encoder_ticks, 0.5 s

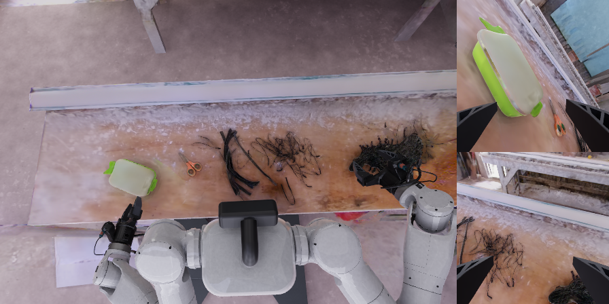R joints 11 57 -6 -129 56 31 48, 256 -415 274, 77 30 -57, 37 -93 0, 90. L joints 145 -98 -144 -114 -56 39 -49, 173 396 93, 94 -12 -32, 19 -60 78, 90. Camera -10 32 1239, 31 0 -95, -4 -100 -2
2178,2700,1977,585,2681,2402,2599,90,3695,928,415,750,1410,2492,1489,90

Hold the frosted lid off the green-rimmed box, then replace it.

2178,2700,1977,585,2681,2402,2599,89,3723,908,427,766,1347,2506,1521,90
